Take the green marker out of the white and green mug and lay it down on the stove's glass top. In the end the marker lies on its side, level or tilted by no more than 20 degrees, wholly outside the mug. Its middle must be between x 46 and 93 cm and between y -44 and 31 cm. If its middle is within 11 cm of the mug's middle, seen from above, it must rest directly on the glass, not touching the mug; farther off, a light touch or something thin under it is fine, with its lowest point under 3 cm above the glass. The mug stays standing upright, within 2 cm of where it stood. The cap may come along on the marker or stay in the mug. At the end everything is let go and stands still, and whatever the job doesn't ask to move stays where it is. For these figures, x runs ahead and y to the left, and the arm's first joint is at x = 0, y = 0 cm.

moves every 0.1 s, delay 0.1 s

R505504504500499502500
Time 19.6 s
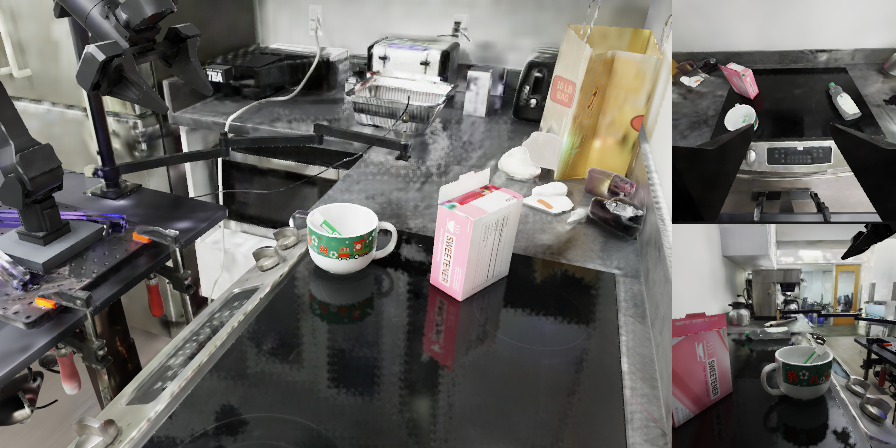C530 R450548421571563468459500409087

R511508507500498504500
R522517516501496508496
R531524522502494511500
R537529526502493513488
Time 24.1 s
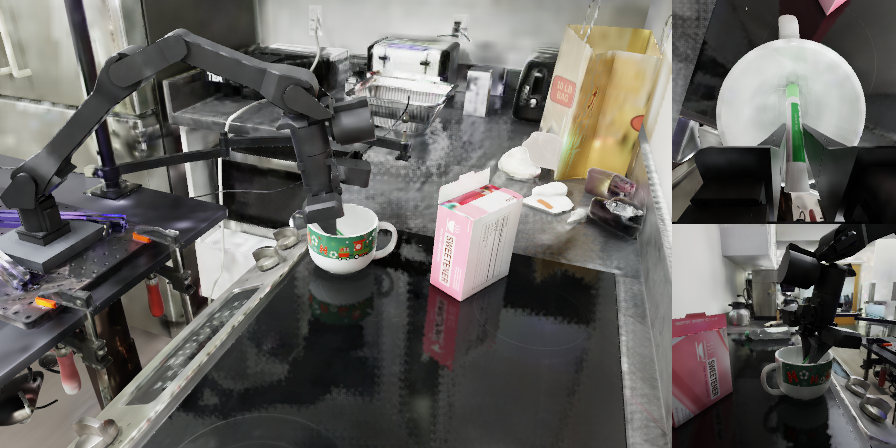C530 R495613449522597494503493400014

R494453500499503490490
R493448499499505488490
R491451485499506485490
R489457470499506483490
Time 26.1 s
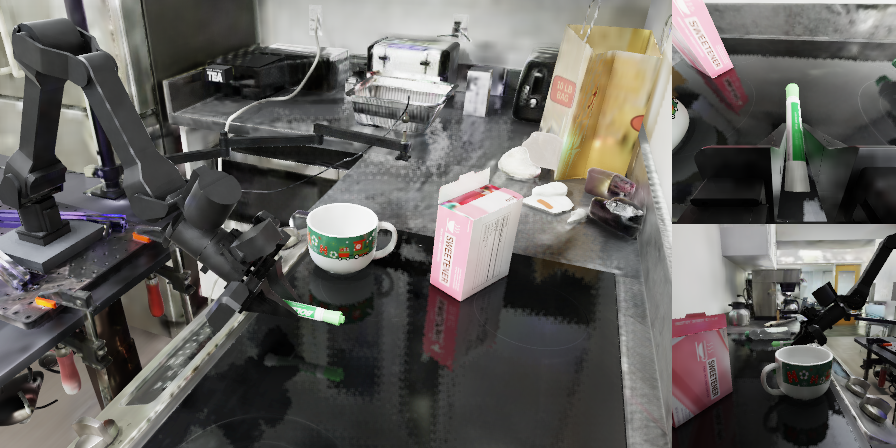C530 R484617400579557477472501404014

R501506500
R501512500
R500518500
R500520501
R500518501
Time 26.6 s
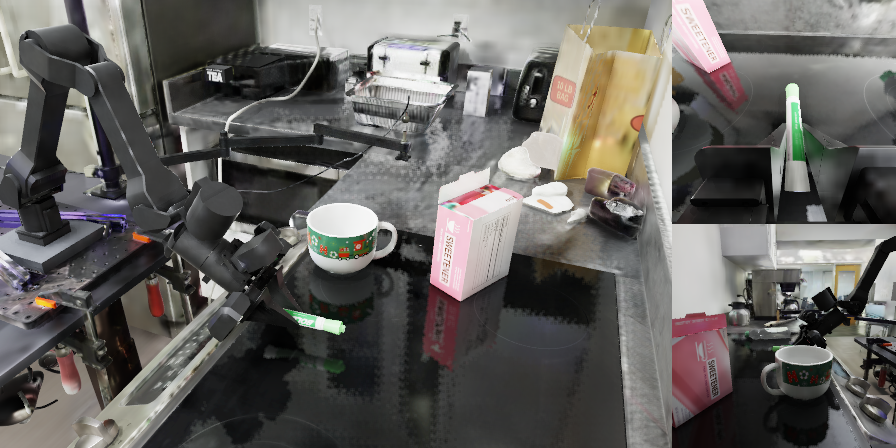C530 R485622400579557477472500404014

R500514500
R500509500
R501506500
R500503500
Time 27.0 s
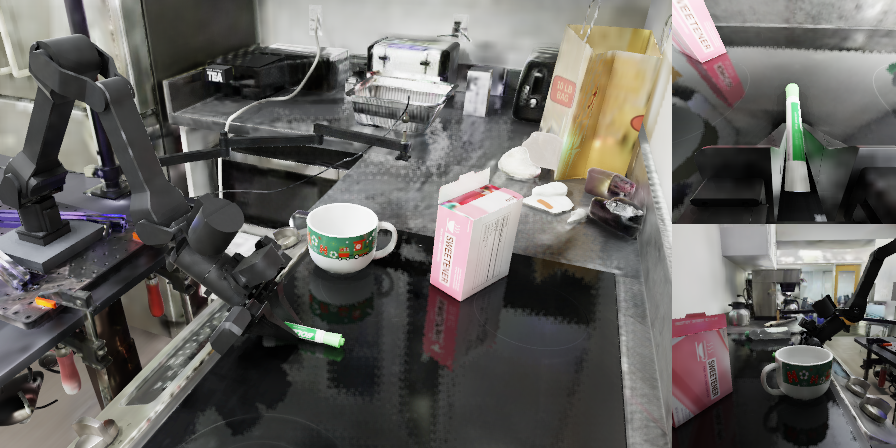C530 R485627400579556477472500404014

hold
hold
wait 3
R500501501500501500531
R500500501500501500531
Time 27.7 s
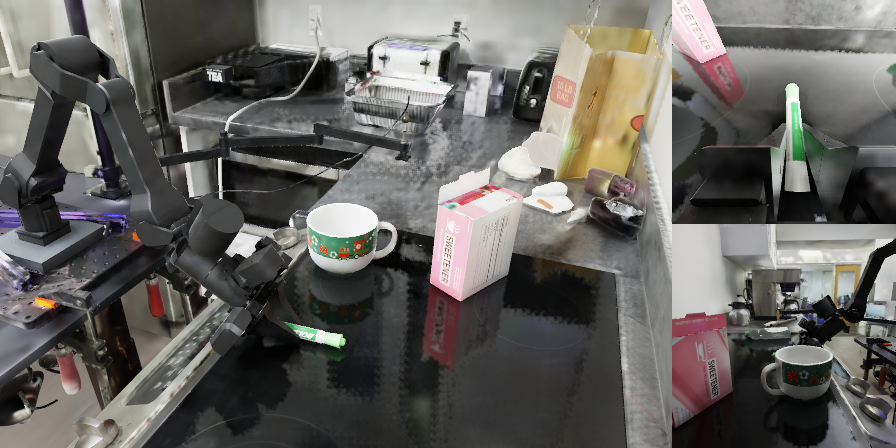C530 R485627400580556477472500404015

R500499501500500500540
R499498498500500500519
R496490498500501500522
R494482501500501500518
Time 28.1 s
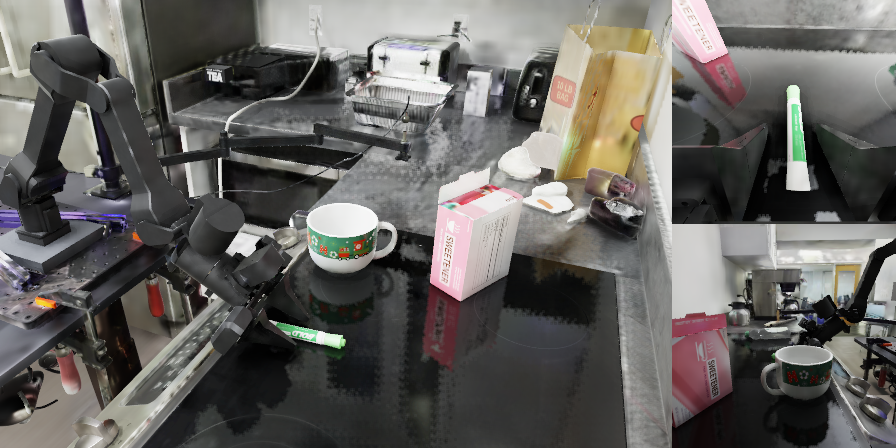C530 R484626400579556477472501404061

R491469503500500500521
R490458504499499499510
R488459503499500499507
R490463503
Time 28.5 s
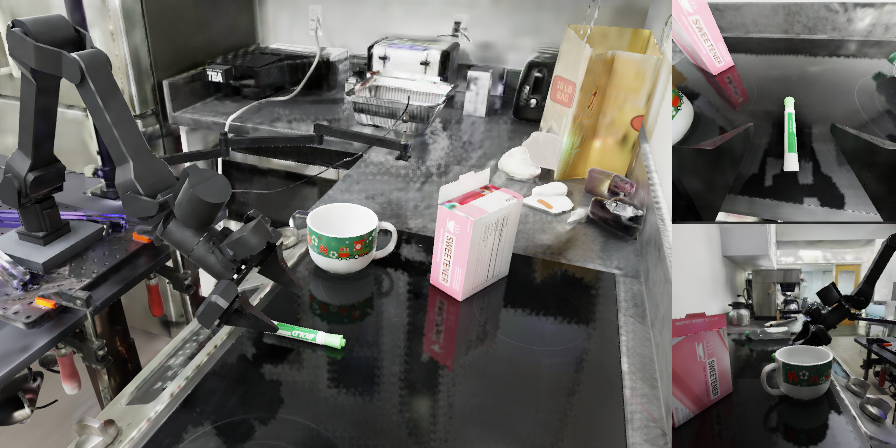C530 R480615401579557476471501404087

R494475503
R496484502
R499492501
R500495500
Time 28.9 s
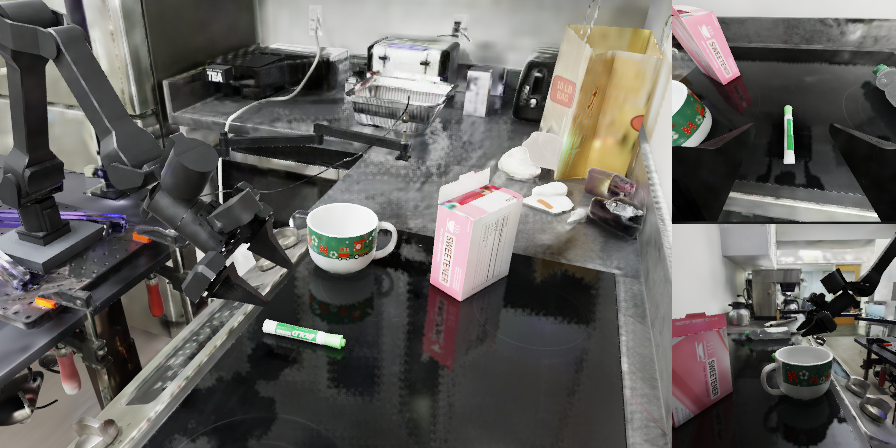C530 R478606402579556476471501404086

R501497501
R501497500
R502497500
R501497500
R501497500
hold
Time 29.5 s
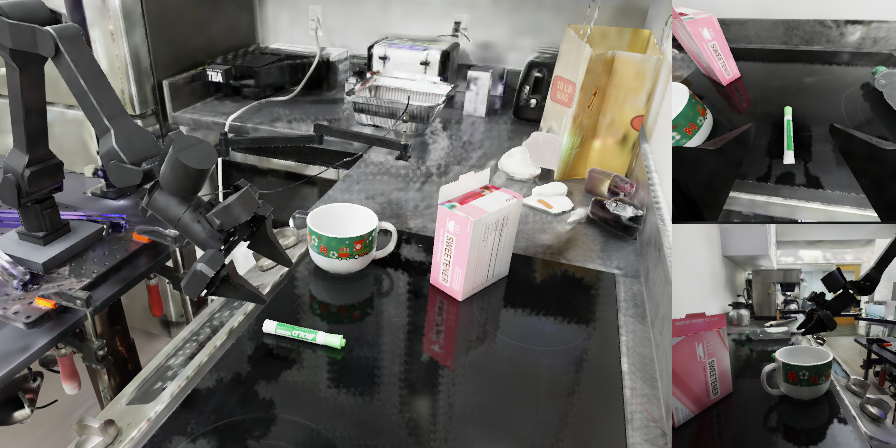C530 R478605402579556476471500404086

hold
hold
hold
hold
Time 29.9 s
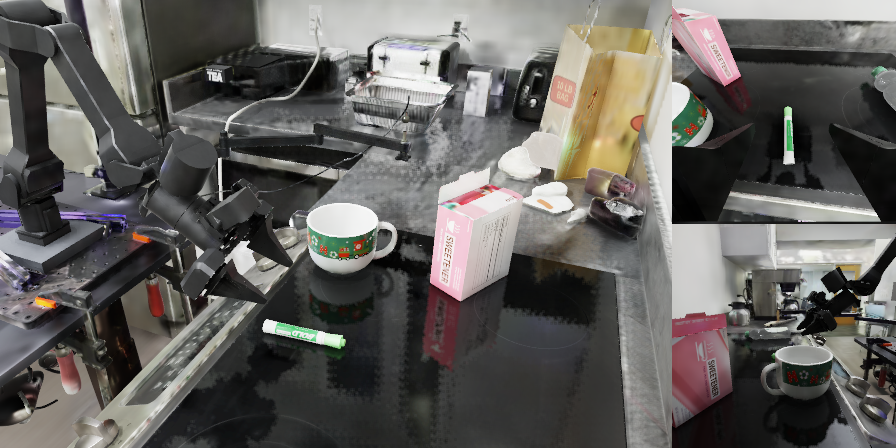C530 R478605402579556476471500404086

hold
hold
hold
hold
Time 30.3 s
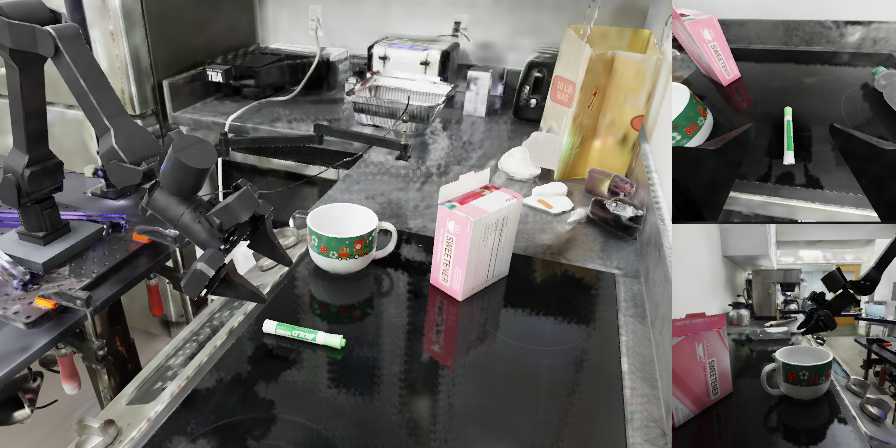C530 R478605402579556476471500404086

hold
hold
hold
hold
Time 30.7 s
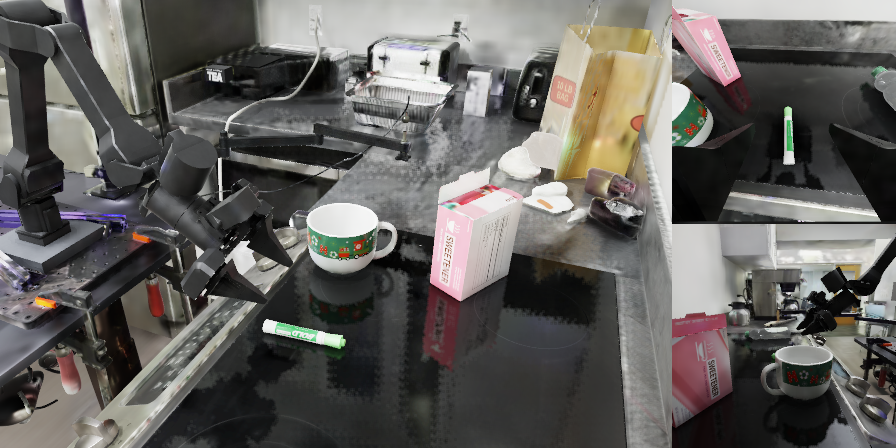C530 R478605402579556476471500404086

done
